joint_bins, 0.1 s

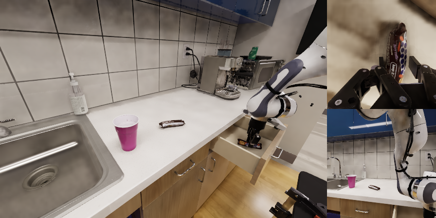R joints -50 47 3 -112 -3 158 -75, 403 -423 44, 0 3 -100, -47 88 2, 46. Camera 302 370 541, 66 -62 -42, -68 -74 2

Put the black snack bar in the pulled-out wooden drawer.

128 128 128 128 128 128 128 155
